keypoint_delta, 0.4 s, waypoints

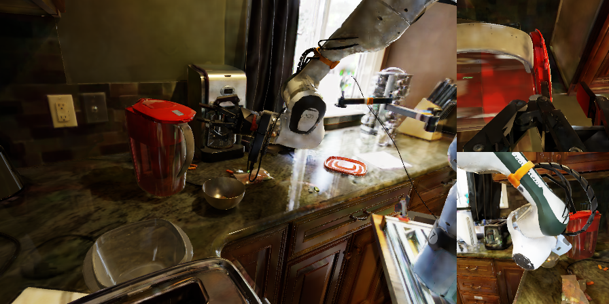R -68 157 678, -98 -20 -5, 20 -98 -2, 32. Camera 413, 1 37 93, 100 -4 0

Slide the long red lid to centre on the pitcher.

R506505495500500507496508508
